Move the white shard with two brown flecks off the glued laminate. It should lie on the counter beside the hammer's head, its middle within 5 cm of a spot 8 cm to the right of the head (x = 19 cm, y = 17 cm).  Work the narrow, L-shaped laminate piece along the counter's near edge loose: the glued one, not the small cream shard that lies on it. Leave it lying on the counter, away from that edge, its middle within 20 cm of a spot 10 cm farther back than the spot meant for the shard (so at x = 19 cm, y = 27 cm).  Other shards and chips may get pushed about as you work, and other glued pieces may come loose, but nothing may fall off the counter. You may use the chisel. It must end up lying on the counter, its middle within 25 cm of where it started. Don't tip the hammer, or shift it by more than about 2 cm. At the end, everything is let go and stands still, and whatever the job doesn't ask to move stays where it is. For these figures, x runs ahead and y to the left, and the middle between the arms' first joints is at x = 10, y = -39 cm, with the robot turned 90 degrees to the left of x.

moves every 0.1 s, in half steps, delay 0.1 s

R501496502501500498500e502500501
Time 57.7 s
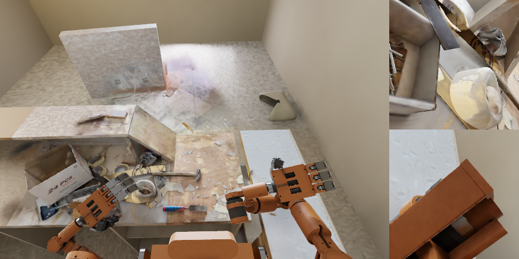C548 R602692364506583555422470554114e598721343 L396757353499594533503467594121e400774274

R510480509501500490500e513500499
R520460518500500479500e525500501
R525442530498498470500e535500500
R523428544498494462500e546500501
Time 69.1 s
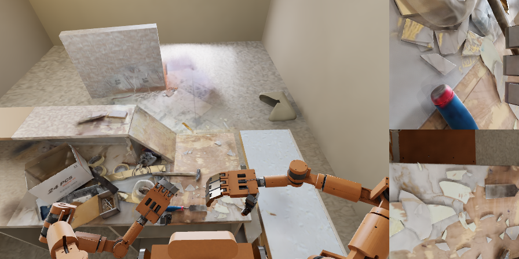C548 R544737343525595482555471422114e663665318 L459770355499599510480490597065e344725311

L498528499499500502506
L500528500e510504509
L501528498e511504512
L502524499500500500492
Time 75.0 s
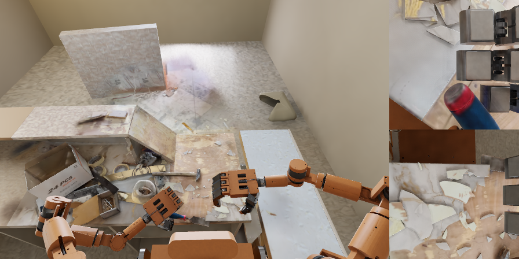C548 R544737343525595482555471422081e662663318 L464774345483598496501504600013e343717316

L504498501
L504500501
L504500499
L504500499
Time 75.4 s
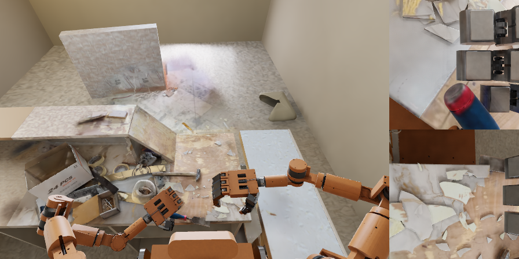C548 R544737343525595482555471422081e662662318 L465774345483598496501504600013e344717317

hold
hold
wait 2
R503510497495498496500e491496508
R510532486480496490500e476496524
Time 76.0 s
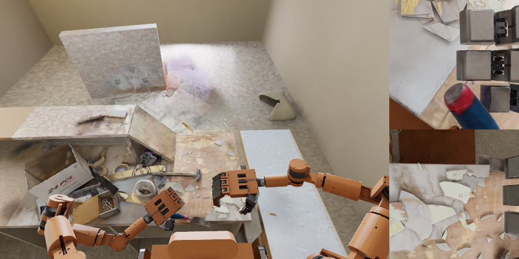C548 R544738343525595481555470422081e661662319 L465773345483598496501504600013e344717317

R522558473464492481500e459496542
R532572468455488475500e443498554
R539570465456488471500e438500555
R539556472464490473500e446500545
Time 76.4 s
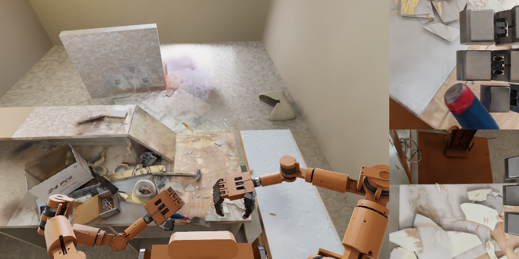C548 R549748338539582459553443437081e653661326 L465773345483598496501504600013e345717317

R528534483478494481500e463500529
R510514495492498491500e484500512
hold
hold
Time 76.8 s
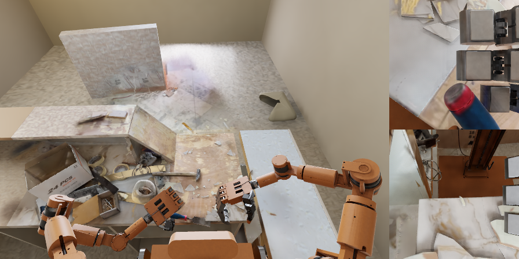C548 R554755335550571450548429448081e646661332 L465773345483598496501504600013e344717317

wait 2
R500508500 L487498501
R499518498 L477496502
R499520498 L474496505
R500518500 L474494505
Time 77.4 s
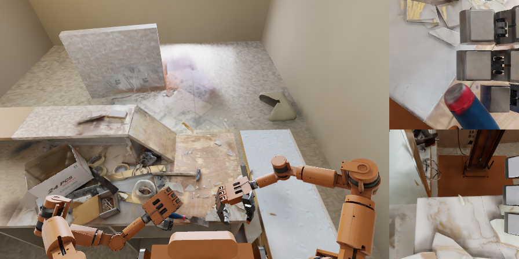C548 R554757335550571450548429448081e646663332 L462773345483598496500504600013e342715315

R500518500 L472494504
R500516500 L474492505
R490510505 L477490506503500497500
R480504511 L479488507506500493500
